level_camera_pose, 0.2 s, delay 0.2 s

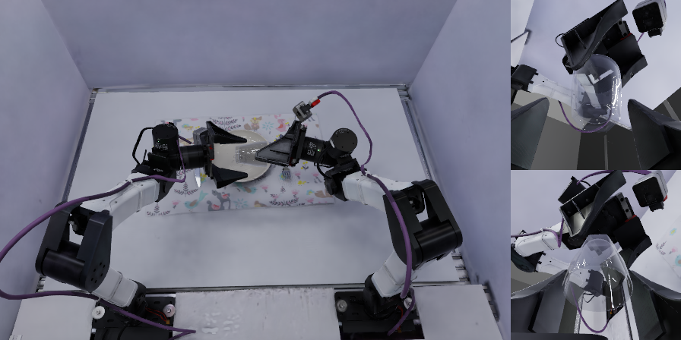R 18 698 472, -98 -12 19, -1 88 48, 61. L -28 708 466, 96 15 24, 0 -85 53, 88. Camera 949, 1 85 52, 100 -1 0
R505675368402488519499588548061 L493677366596515524500415553088

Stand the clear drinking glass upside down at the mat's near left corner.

R505675368402489519499588548020 L497675368596514525499414551088
